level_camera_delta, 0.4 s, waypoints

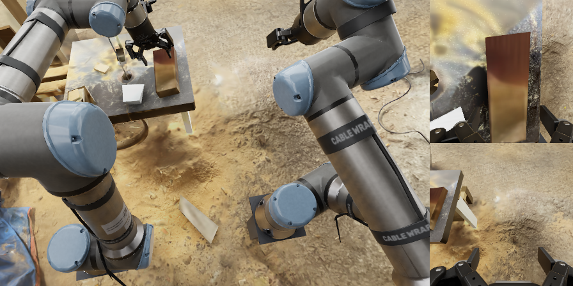R 192 530 510, -10 88 46, 98 1 18, 87. L -200 730 630, 23 97 -7, 96 -21 18, 87. Camera 1455, 0 92 40, 100 0 0

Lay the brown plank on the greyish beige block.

L515560499499499499501
